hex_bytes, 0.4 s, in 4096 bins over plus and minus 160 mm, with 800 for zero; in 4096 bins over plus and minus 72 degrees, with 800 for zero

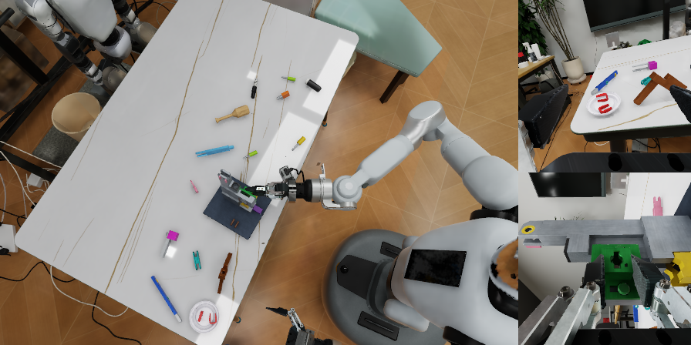R -31 981 263, -100 2 0, 2 100 0, 29. L 2 962 -120, -94 3 33, 33 24 91, 102. Camera 1100, 0 95 31, 100 0 0

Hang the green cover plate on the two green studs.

7FB84A7FF80D80F7FBFFF800800800800800800000
